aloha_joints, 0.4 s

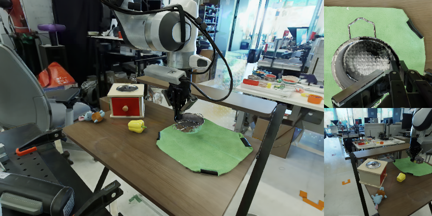R joints 1 49 0 -92 -3 142 4, 689 19 96, 1 -2 -100, 0 100 -2, 9. Camera 244 -343 379, 65 64 -41, 72 -70 3
[0.025, 0.851, 0.008, -1.598, -0.058, 2.470, 0.078, 0.10]

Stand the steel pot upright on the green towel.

[-0.020, 1.048, -0.002, -1.259, -0.006, 2.313, 0.133, 0.00]
